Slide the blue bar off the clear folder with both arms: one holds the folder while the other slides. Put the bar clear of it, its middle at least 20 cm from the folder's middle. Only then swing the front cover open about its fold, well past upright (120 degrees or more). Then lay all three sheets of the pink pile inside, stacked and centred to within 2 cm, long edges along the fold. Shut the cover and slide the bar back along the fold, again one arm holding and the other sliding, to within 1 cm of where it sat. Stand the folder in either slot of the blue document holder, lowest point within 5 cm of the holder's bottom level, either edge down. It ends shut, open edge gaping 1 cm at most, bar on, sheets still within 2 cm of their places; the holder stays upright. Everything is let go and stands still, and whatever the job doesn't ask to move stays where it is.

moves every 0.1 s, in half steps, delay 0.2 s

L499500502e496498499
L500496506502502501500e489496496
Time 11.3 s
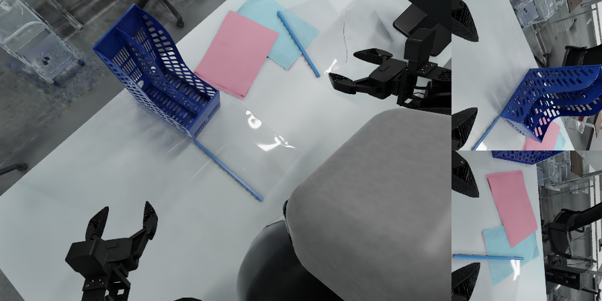C577 R583658354448557563577499564093e621652240 L446660259489558581599500514093e504621142

L501492511501506503500e475490492
L499490516503506503500e462482487
L499486523505508504500e449476483
L501484528505510504500e436470483
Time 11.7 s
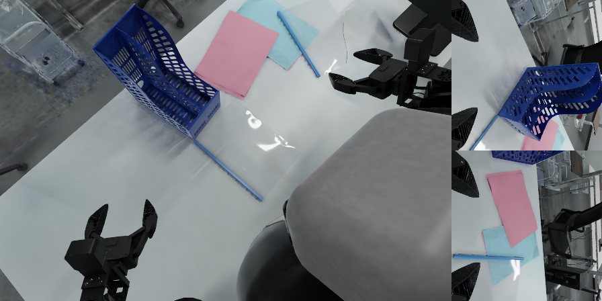C577 R583658354448557563577499564093e621652240 L446658261490556582599501511093e500619140

L501480534505512504500e425466485
L506476540506512502500e415462490
L506472544508510501500e406456496
L509470549509510499500e400450502
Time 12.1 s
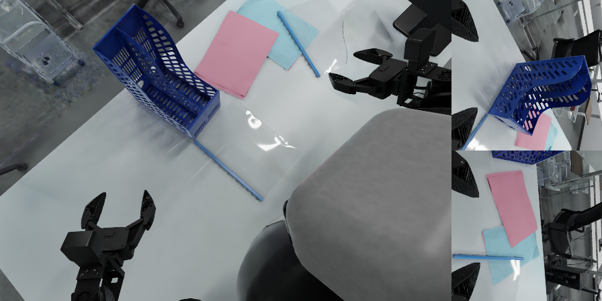C577 R583658354448557563577499564093e621652240 L446652270496550586600502504093e483612138

L511472554508508494500e390446514
L511474561507506492500e385444527
L514476564506504487500e384444539
L515480568503502484500e385446554
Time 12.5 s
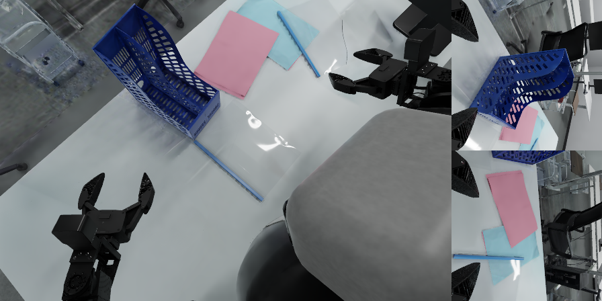C577 R583658354448557563577499564093e621652240 L448646280500545589600498501093e466603141

L514488570500498481500e389448568
L515494575498494480500e392450582
L517508575495492477500e400456595
L523522575489488475500e409464609
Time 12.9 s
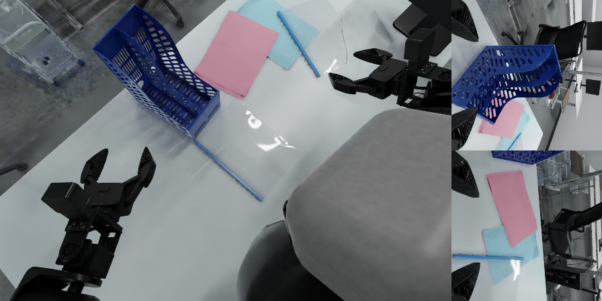C577 R583658354448557563577499564093e621652240 L450642296504542590598482505093e442592156

L524538572483484475500e419472621
L533550566479484476500e431480629
L537564559474482477500e447490634
L547578549470480477500e460500638
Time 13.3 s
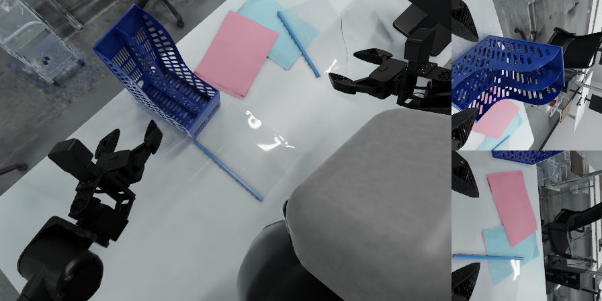C577 R583658354448557563577499564093e621652240 L453648309501551586593467519093e428587176

L557588536467480478500e474508639
L563594521461480483500e488514637
L570596505458480486500e500522633
L581594491458482488500e512526627
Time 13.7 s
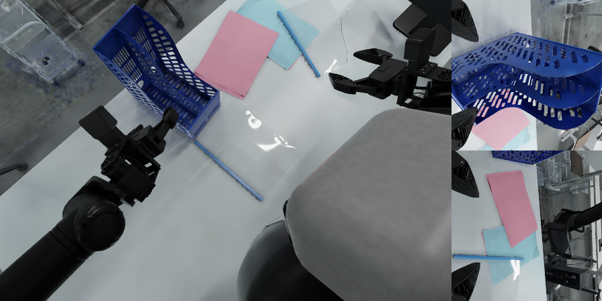C577 R583658354448557563577499564093e621652240 L462665316496570571582461543093e422588202

L584592476457484490500e522530617
L586584464456486492500e530532605
L586574453458488494500e534532594
L583562448461492495500e537530584
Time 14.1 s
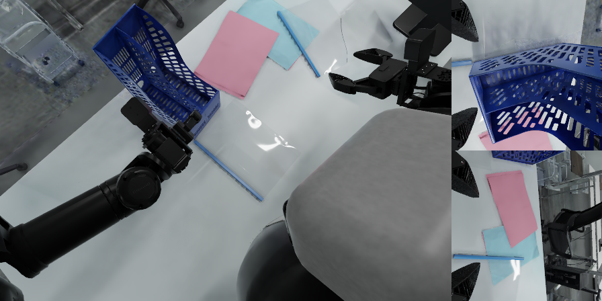C577 R583658354448557563577499564093e621652240 L477684311494589545572473564093e425593225

L577552446463494496500e539528572
L567540446466494499500e538528561
L558530452473496499500e536524550
L550522458477496499500e530520537
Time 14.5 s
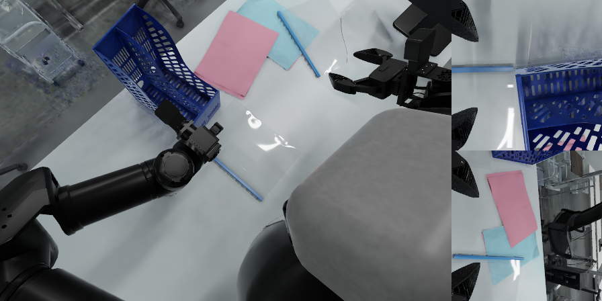C577 R583658354448557563577499564093e621652240 L491695300494598519567490574093e432598240

L534514469483498501500e523514527
L521508482491500501500e514510515
L509504492e506504506
L503502497
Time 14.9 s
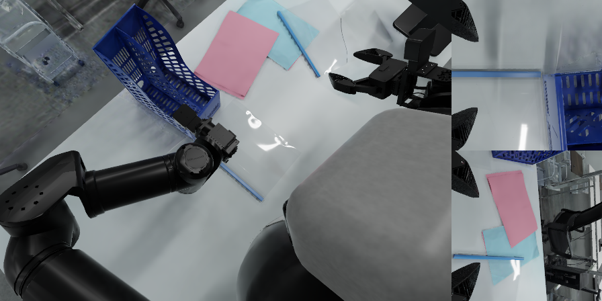C577 R583658354448557563577499564093e621652240 L498698293493600507566499575093e436601246

hold
hold
hold
L489512507498500499479
L478524516498498499479
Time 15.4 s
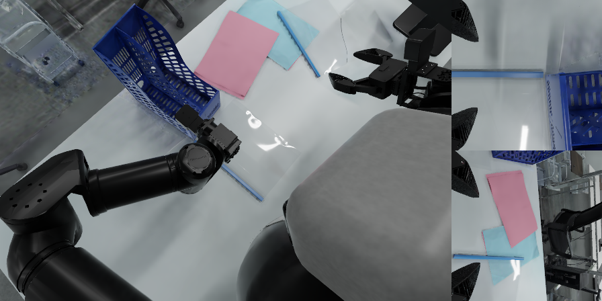C577 R583658354448557563577499564093e621652240 L499698293493600507566499575091e437602247

L480518514500498500483
L482516511500498500472
L484518509500500500478
L480520510500498500483
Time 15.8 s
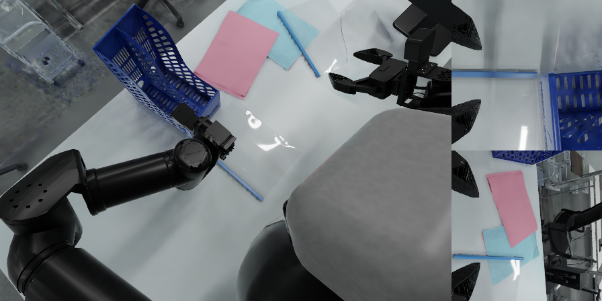C577 R583658354448557563577499564093e621652240 L496701296494600507565499576069e436602246

L488512504500500500493
L488510504500500500478
L490510505500500500479
L488510504500498500483
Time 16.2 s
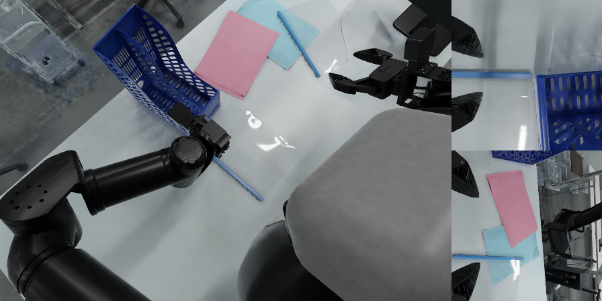C577 R583658354448557563577499564093e621652240 L493704298494600507565499576042e436602246

L491510503498500499493
L491510503
L492508506
L492508504
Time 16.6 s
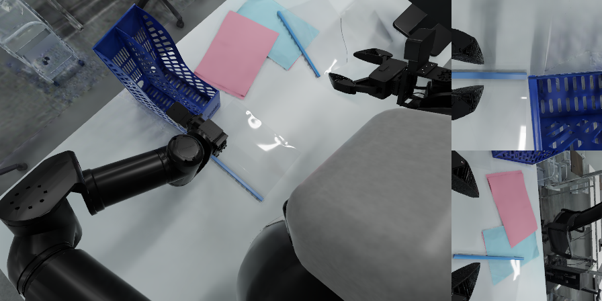C577 R583658354448557563577499564093e621652240 L491706299494600506565499576031e436603246

L495506503
L498504499
hold
hold
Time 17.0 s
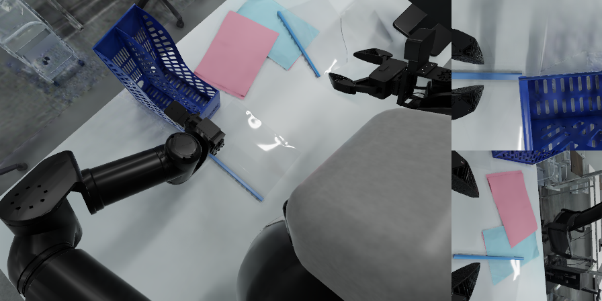C577 R583658354448557563577499564093e621652240 L490707299494600506565499576031e436603246

hold
L500506500500500500491
L500510500500500500491
L497510501500500500493
L497510501
L499510502
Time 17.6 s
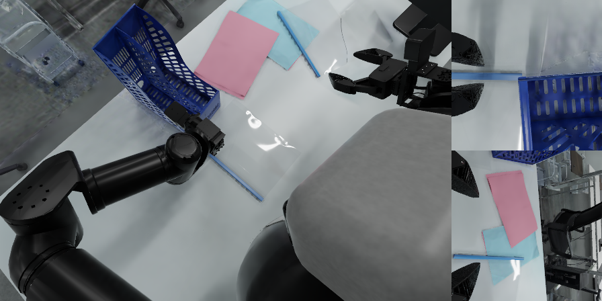C577 R583658354448557563577499564093e621652240 L490708299494600506565499576023e437603246

L500508500
L500508500
L499510502
L500508500
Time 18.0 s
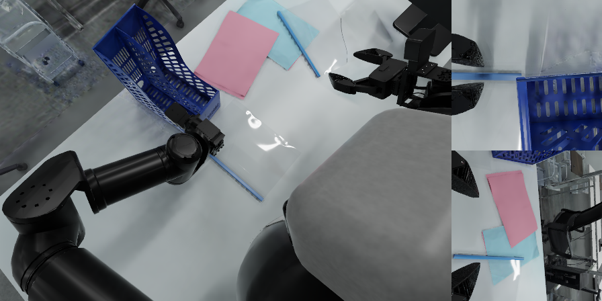C577 R583658354448557563577499564093e621652240 L490710299494600506565499576022e437604246

L500508500
L500510500
L499510502
L499508502
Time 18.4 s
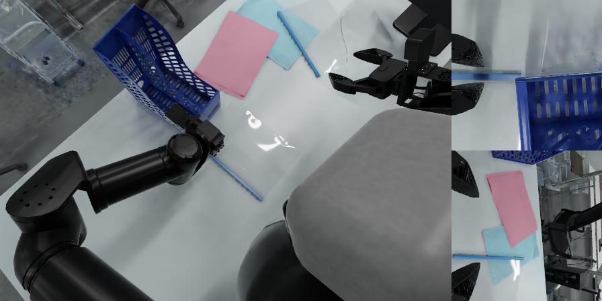C577 R583658354448557563577499564093e621652240 L490711299494600506565499576022e437605246

L500500500
L500500500
L500498500
hold
L500500500500500500479
L500500500500500500479
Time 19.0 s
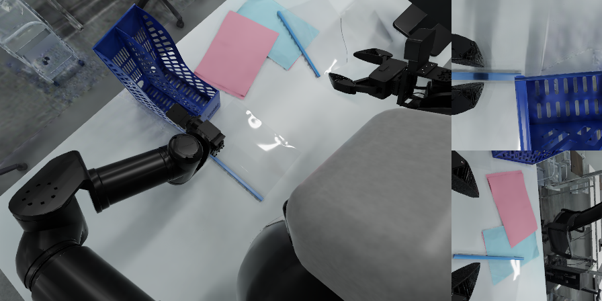C577 R583658354448557563577499564093e621652240 L490712300494600506565499576022e438605246

L499500497500500500485
L499500497500500500489
L498500499500500500489
L500500500500500500489
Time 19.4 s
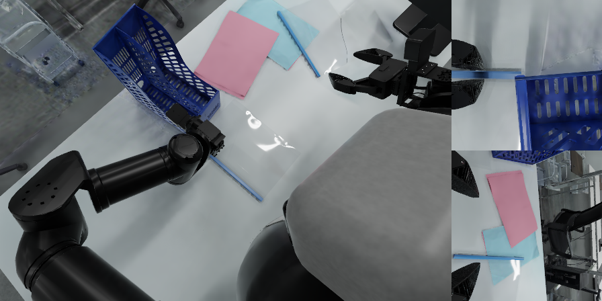C577 R583658354448557563577499564093e621651237 L490712299494600506565499576012e438605246

hold
R489514475502494501500 L500498500
R476528452504488501500 L500494500
R475542437501486503500 L500492500
R477542437501486503500e522460410 L504494506500508500490
R479544436499488502500e537450415 L509494511500516500490
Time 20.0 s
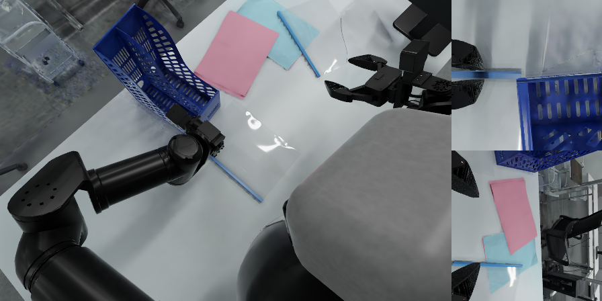C577 R578661346442554561571497570093e620648228 L490712299494600506565500576012e438605246

R482546435500488500500 L509496516502518501490
R476546433500486500500 L509496518502520501490
R474548432500486500500e535444440 L509498516502520501490
R474544434501486503500e544442451 L509498518502520501490
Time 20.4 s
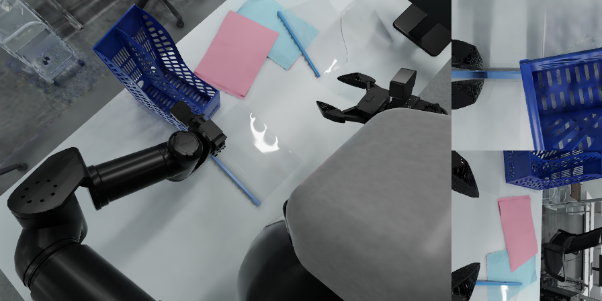C577 R572669333435552556563496577093e626638212 L493711301495600506575499566012e439603249

R474546432499484502500 L509498516500520500490
R476548433500486500500 L509496518500520500490
R474544434502486501500e542452481 L509496518502520501490
R474544434499486502500e554452491 L509498518502520501490
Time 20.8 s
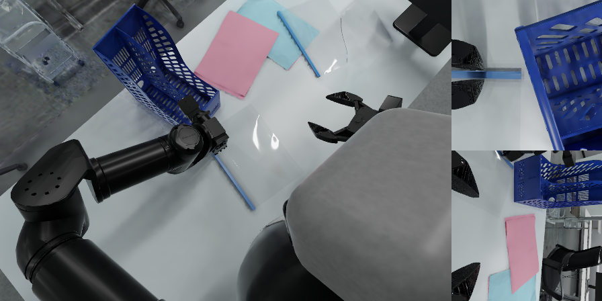C577 R568675323430550551556494583093e631630205 L495711302496600507583499556012e440602251

R473546430500484500500 L509498516502520501490
R472542434501486503500 L509498516502520501490
R474542434501486503500e545472511 L509498516500520500490
R475542437502484501500e557472524 L509498516500520500490
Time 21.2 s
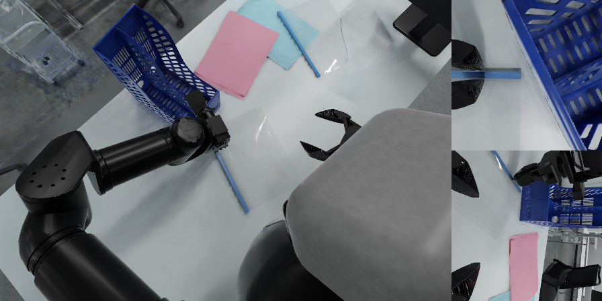C577 R562682310424547545547493588093e638623203 L497711305497600508590499544012e442600254

R472544432500482500500 L509496518502520501490
R472542434499486502500 L509496516502520501490
R471540435501486503500e530492523 L509498518502520501490
R473540436502486501500e534494530 L509498518502520501490
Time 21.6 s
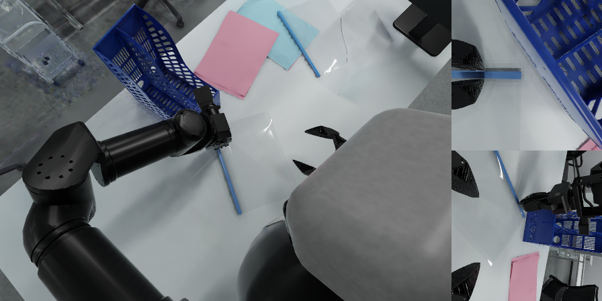C577 R556690297419545537537491592093e645619207 L499711307499600508596499528012e445598258

R472542434502484501500 L509498516500520500490
R469540435501484503500 L509496516500520500490
R470538439504484501500 L509496518502520501490
R463534446504488501500 L509498518502520501490
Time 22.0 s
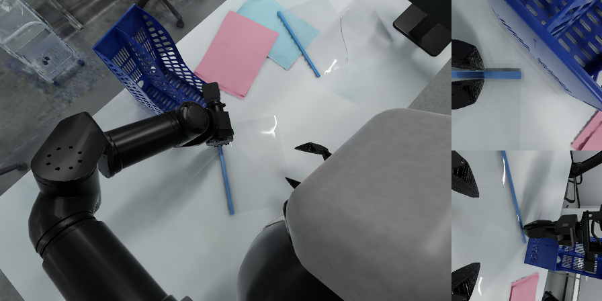C577 R550696286415543530528489595093e648620209 L501711309500600508599499516012e448597261

R454530449502490501500e496518513 L511498516500522500490
R454524455499492502500e497518516 L509498516499520502490
R445518463 L509496516501518503490
R436516470 L509496516502520501490
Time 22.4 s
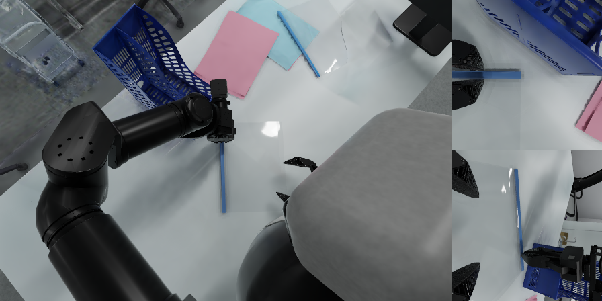C577 R543702276413542524521487597093e646623210 L503711311501600508600499501012e451596264

R429510472 L509496516502520501490
R430510476e480526510 L509498516502518501490e516504510
R427510478e484530518 L510498514500518500490e515508507
R425506477 L513498513499518497490
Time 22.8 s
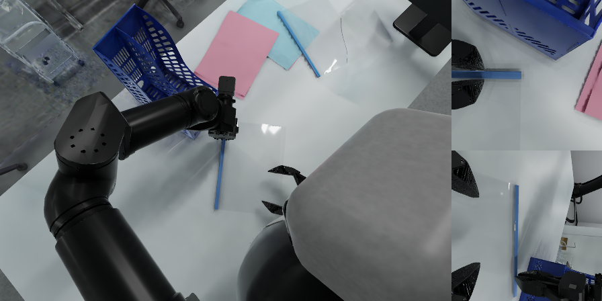C577 R530706271413542524521488597093e641628211 L505711313501600509599500487012e455595267

R425506479 L511498510501510498490
R425506485 L504500506
R426506488e474536527 L503500505
R429504491e482536536 L503498503
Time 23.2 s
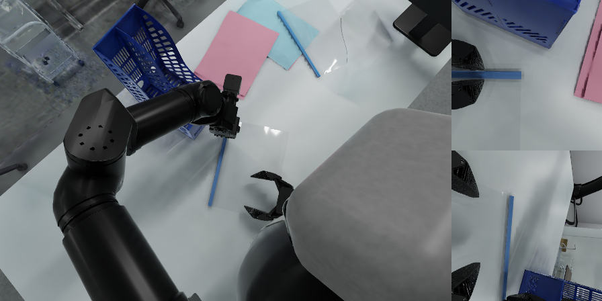C577 R516707267413542524520488597093e635634213 L506711315503600508598499480012e457595268

R438502490 L503498503
R450502492 Le497516495
R461504495e487522525 Le496518492
R470504496e497520535
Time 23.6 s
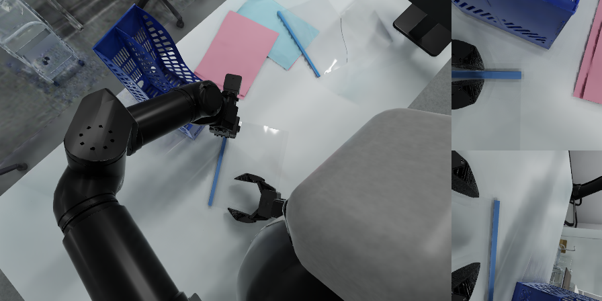C577 R504708265412542524520488597093e631639217 L507711315502600508598500479012e457596268

R474502496
R485506495
R494512498
R498514499e509510530
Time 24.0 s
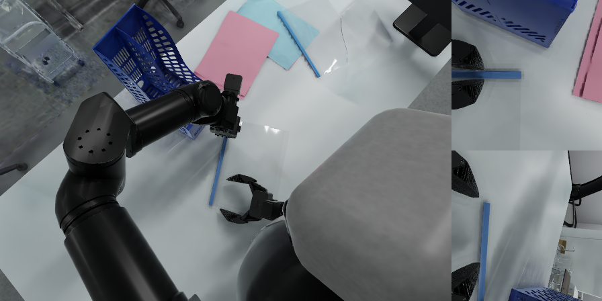C577 R499709265412542524520488597093e629642221 L507711315503600508598499480012e457598267

R498508499e514510534 Le496516492
R499508497 Le496518492
R499508497
R501512498
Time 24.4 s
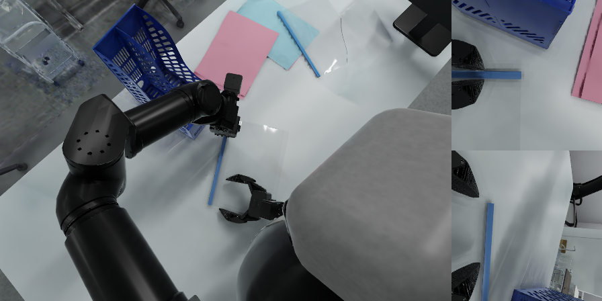C577 R499711265412542524520488597093e630644225 L507711315503600508598499480012e456598267

R500510500e505506523
R498506499e506506521
hold
hold
